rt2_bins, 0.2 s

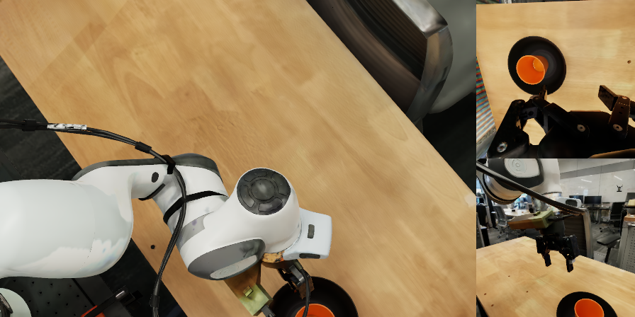R 470 -250 173, 0 -20 -98, -1 98 -20, 83. Camera 289 -360 1478, 18 23 -96, 79 -61 0

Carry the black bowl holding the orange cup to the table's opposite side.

0 128 128 128 128 128 128 1
